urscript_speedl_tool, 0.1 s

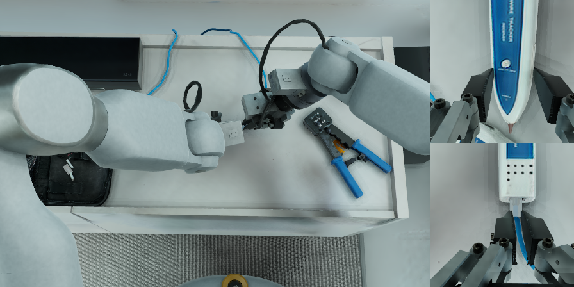R 68 1068 335, -51 85 -12, -21 1 98, 11. L -57 1064 305, -8 95 29, 19 30 -93, 41. Camera 1091, 0 96 27, 100 0 0

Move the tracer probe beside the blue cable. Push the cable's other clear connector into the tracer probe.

speedl(in_tool([0.009, -0.001, -0.001, 0.00, 0.00, 0.00]), a=5) # right
rq_move(255) # right
speedl(in_tool([0.000, 0.000, 0.000, 0.00, 0.00, 0.00]), a=5) # left
rq_move(255) # left
